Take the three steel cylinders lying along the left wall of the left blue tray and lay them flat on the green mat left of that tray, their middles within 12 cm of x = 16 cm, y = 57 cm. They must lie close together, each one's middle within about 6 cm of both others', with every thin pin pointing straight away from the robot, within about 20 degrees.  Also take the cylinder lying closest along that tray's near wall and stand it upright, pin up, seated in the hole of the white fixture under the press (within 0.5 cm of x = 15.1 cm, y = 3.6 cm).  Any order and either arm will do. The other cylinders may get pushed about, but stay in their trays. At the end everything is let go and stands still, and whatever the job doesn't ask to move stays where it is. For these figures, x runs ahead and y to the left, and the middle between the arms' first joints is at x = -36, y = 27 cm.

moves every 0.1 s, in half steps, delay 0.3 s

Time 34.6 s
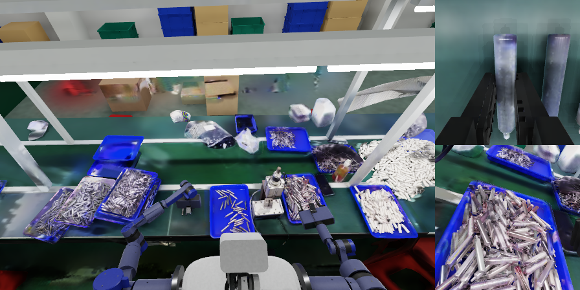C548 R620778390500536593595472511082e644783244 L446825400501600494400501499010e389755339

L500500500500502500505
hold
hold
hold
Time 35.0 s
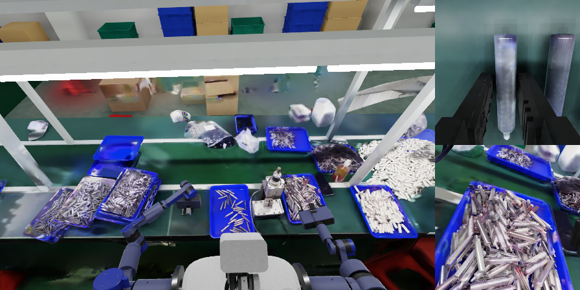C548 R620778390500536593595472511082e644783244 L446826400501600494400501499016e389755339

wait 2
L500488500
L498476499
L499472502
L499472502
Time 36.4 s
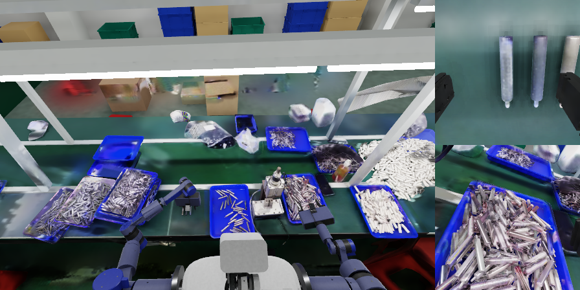C548 R620778390500536593595472511082e644783244 L446815399500600493400500500065e387752341

L500472500
L500472500
L500482500
L500494503
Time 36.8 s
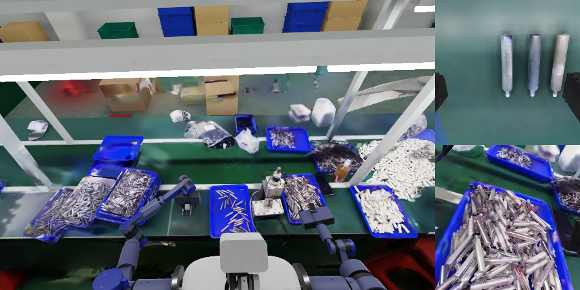C548 R620778390500536593595472511082e644783244 L446811399500600493400500500069e387751342

hold
hold
hold
hold
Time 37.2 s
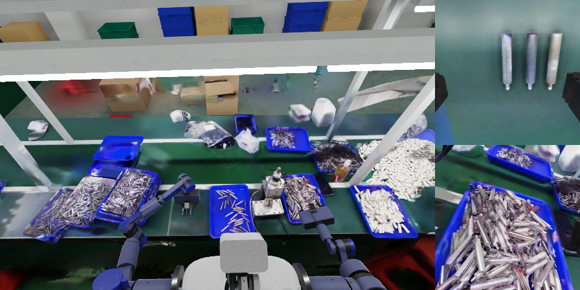C548 R620778390500536593595472511082e644783244 L446808399500600493400500500069e387750342

R497504498498500503500e497502500
R487514497495504514500e488506503
R474526495489508524500e474512510
R458534492483512535500e462516516
R443540489478514544500e451520520
R427540486475516552500e442520523
R411540484471518556500e434522530
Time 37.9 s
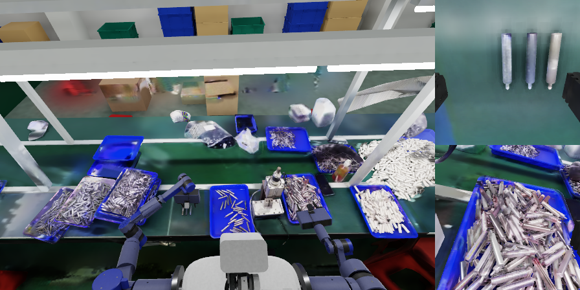C548 R616782389499542591599486508082e640785245 L446808399500600493400500500069e387750342

R398532479470518558500e429520533
R386522474467518558500e426516536
R379512470466518557500e425514541
R376498467467518553500e425508541
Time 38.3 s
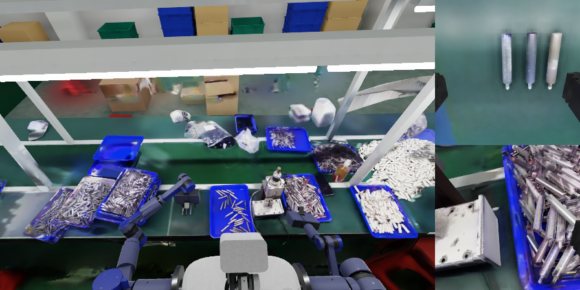C548 R599791386490557581596527493082e627789251 L446808399500600493400500500069e387750342

R377490463465514549500e427506542
R388480461467512543500e432502541
R397474460469510537500e439498536
R411472464474508530500e449496534
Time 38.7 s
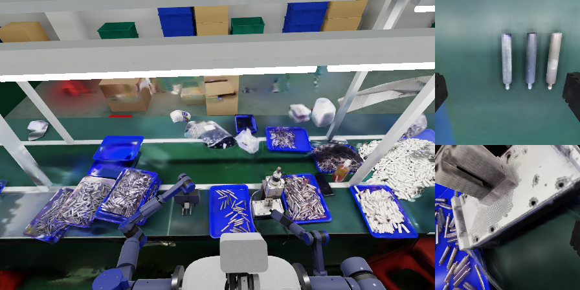C548 R573794378473569567574559469082e612791259 L446808399500600493400500500069e387749342

R429474470478508521500e458496525
R450480476483504515500e468496521
R473486486491502508500e483498509
R491494495e493498502
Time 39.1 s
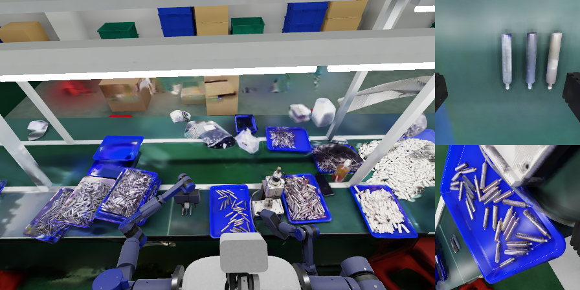C548 R552789370459574554554567449082e600791267 L446808399500600493400500500069e387749342

hold
hold
hold
hold
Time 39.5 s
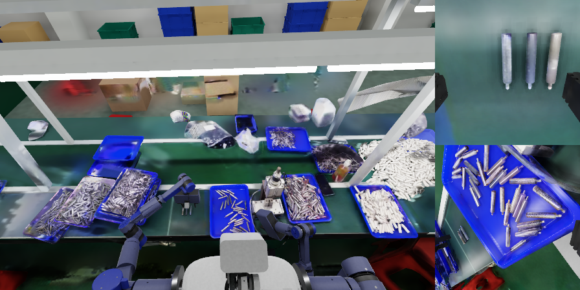C548 R547786368456575550549567444082e595791269 L446808399500600493400500500069e387749342

R494504501499500502500e499500502
R484514505491504505500e493498512
R468524508481508508500e485498529
R450532512474510508500e477494543
R436540511467512507500e471492554
R427542509464514505500e467488558
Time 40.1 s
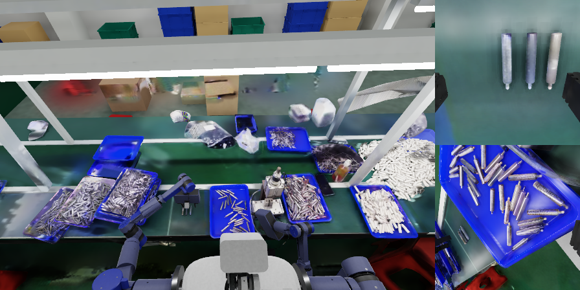C548 R544789368455576547546565439082e594790271 L446808399500600493400500500069e387749342

R419544503462514501500e464484563
R415544495460516497500e463478567
R418540492462518491500e463474570
R424538487465518483500e462470569
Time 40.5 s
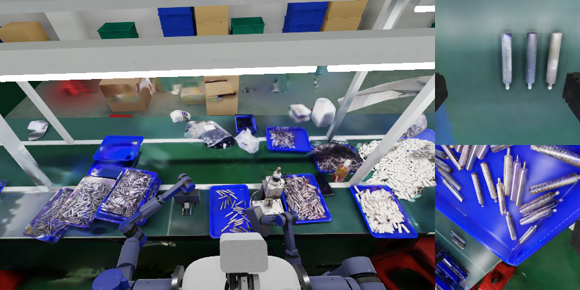C548 R530798370455584530536548420082e588788283 L446808399500600493400500500069e387749342

R437530484469520478500e460466568
R449526484475520473500e464464563
R461526485482520471500e466462557
R476518489488520470500e469464549
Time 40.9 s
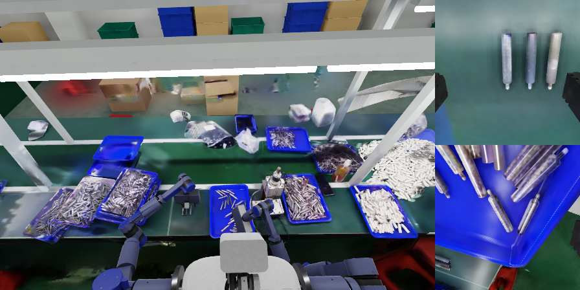C548 R513807367466594510525519405082e580782298 L446808399500600493400500500069e387749342

R486512492494518472500e474466543
R492508497497514478500e479472534
R498506499499510482500e484478523
R500504500499506489500e491486515
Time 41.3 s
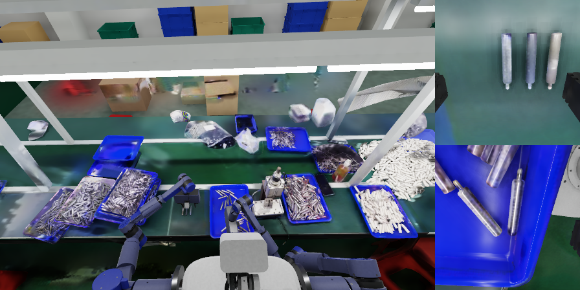C548 R506812364488599501510502401082e573775309 L446808399500600493400500500069e387749342

Re496494505
hold
hold
hold
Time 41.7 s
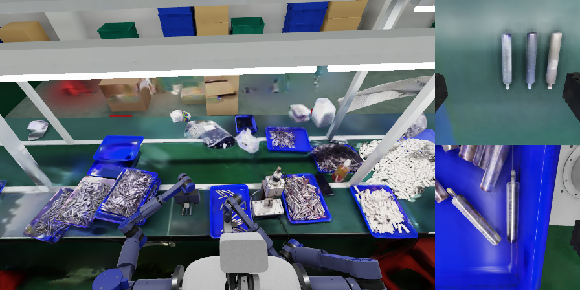C548 R505813364500600500504500400082e570771314 L446808399500600493400500500069e387749342

hold
R501502498500500500460
R502506497500500500460
R502506497500500500460
R502506497500500500460
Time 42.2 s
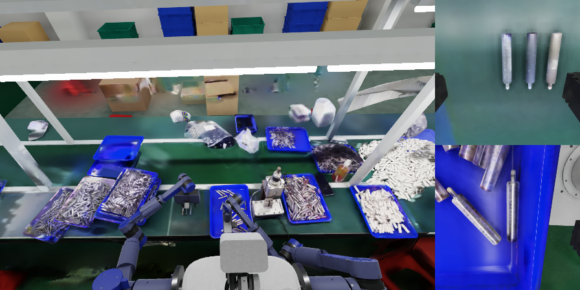C548 R505813364500600500504500400075e570771314 L446808399500600493400500500069e387749342

R502508494500500500462
R502508494500500500477
R502506497500500500494
R502506497
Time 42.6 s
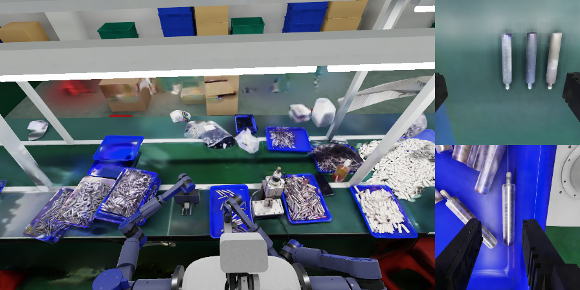C548 R505815363500600499504499400015e570771313 L446808399500600493400500500069e387749342

R501516498
R500524500
R500522500
R501512498
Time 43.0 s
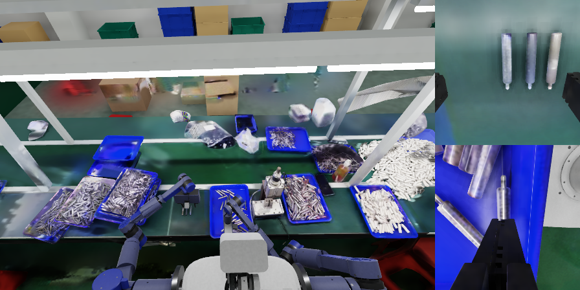C548 R506816362500600500504500400000e571772312 L446808399500600493400500500069e387749342

R500510500
R500514500
R500512500
R500508500
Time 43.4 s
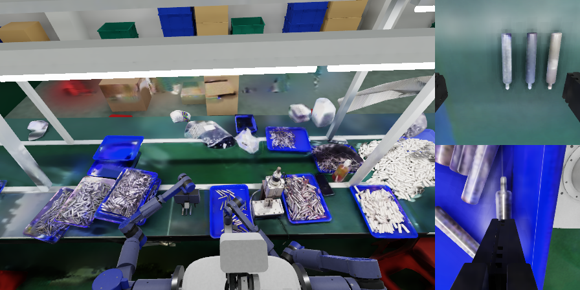C548 R506820362500600500504500400000e572773312 L446808399500600493400500500069e387749342

R501504506
R501500511
R499498512
R499498512
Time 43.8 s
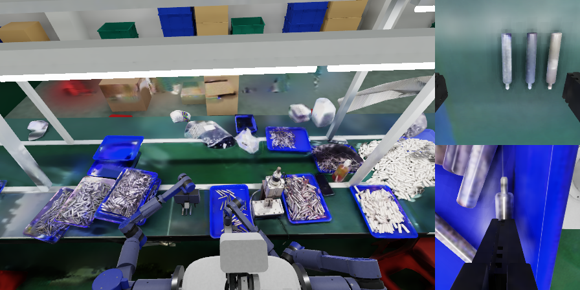C548 R506822362500600500504500400000e572773311 L446808399500600493400500500069e387749342

R500498510
R500498510
R500500510
R499500504
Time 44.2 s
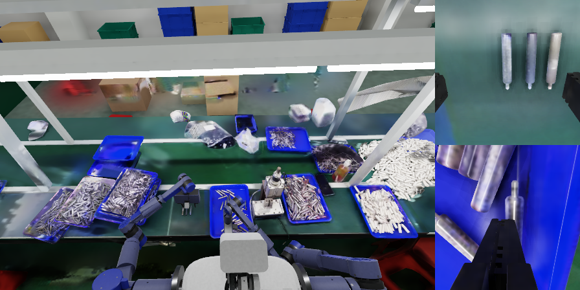C548 R506822365500600500504500400000e572772313 L446808399500600493400500500069e387749342

R499492502
R500488503
R500490500502500501517
R499494494502500501517
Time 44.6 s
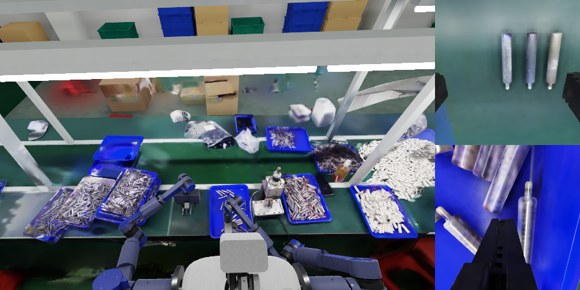C548 R506822366500600500504500400000e571772314 L446808399500600493400500500069e387749342

R501496493500500500510
R501498493
R501498493
R501498496
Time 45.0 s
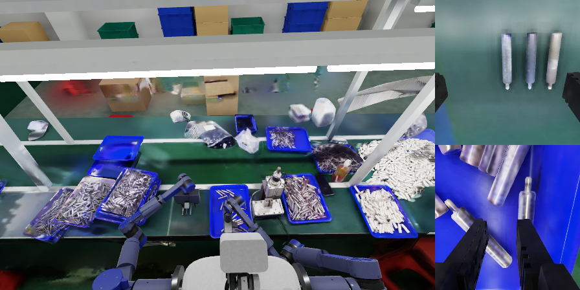C548 R506820366500600500504501400017e571771314 L446808399500600493400500500069e387749342

hold
hold
hold
hold
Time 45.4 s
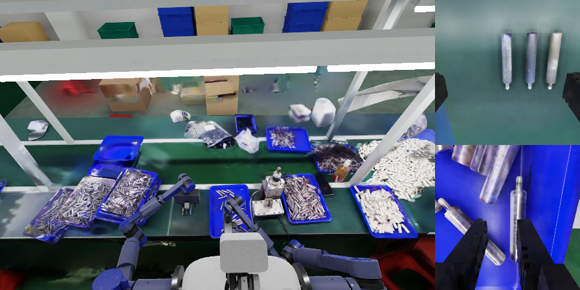C548 R506819365499600500504500400017e571772313 L446808399500600493400500500069e387749342

R502506491500500500483
R503510482500500500483
R501508486500500500495
R501508496
R500512500
R500512500
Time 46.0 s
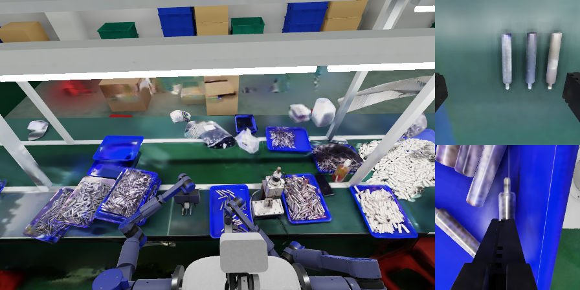C548 R506820363499600500504500400000e572773312 L446808399500600493400500500069e387749342

R500508500
R501502506
R501498511
R499498512
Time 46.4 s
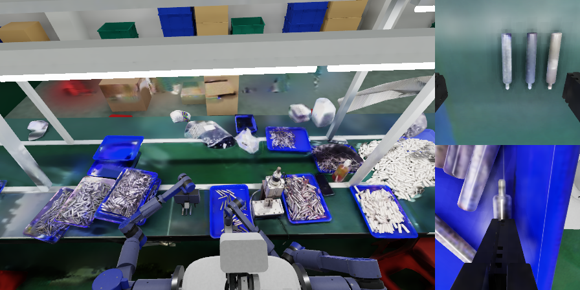C548 R506822362499600500504500400000e572773311 L446808399500600493400500500069e387749342

R499500507
R499500507
R500500510
R500498510
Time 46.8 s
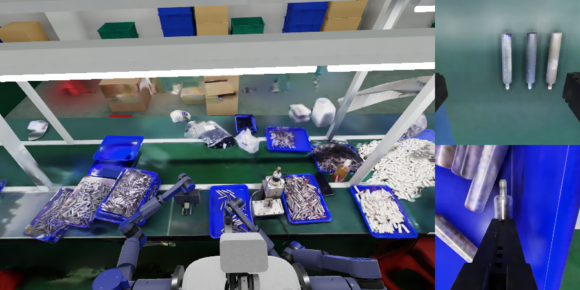C548 R506822364499600500504500400000e572773312 L446808399500600493400500500069e387749342

R500498510
R499500507
R499494504
R500488503
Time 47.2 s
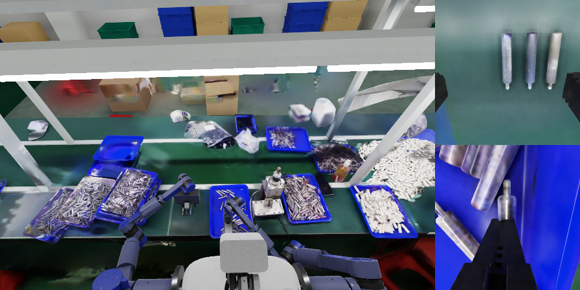C548 R506822365499600500504500400000e572772313 L446808399500600493400500500069e387749342

R501488496500500500517
R500490487500500500517
R500494490500500500510
hold
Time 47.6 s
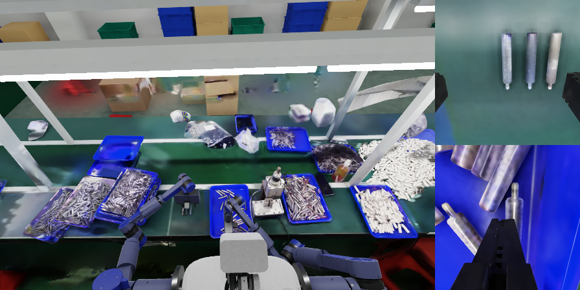C548 R506821366500600500503500400004e572772314 L446808399500600493400500500069e387749342

hold
hold
R498506499
R500510497500504500500
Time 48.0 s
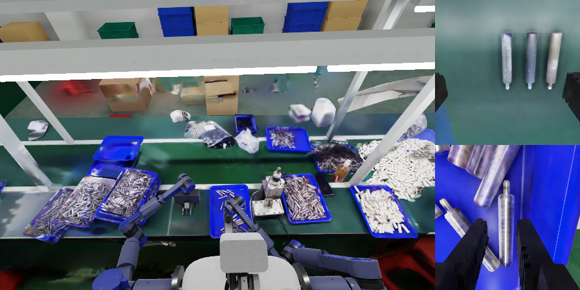C548 R506820365500600500504500400017e572772313 L446808399500600493400500500069e387749342

R500518497
R498526499
R500516500
R500508503
R501508506
R500504503
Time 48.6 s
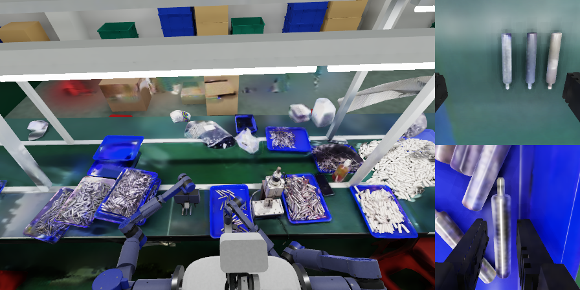C548 R506823365499600500502500400017e572773312 L446808399500600493400500500069e387749342

R500502500
R500502500500498500483
R500500500500498500483
R500500500500500500491
